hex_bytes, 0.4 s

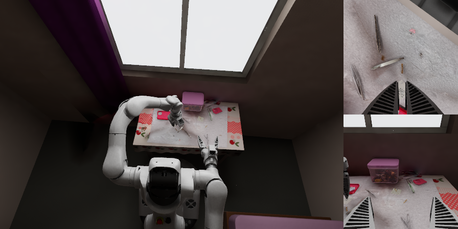R 242 1220 449, 6 39 92, 100 -1 -6, 119. L 12 1339 602, -1 100 1, -86 0 -52, 14. Camera 1389, -1 89 46, 100 1 0

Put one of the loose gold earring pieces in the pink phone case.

80080080080080080002E86D81784E80C7F57C6DF8
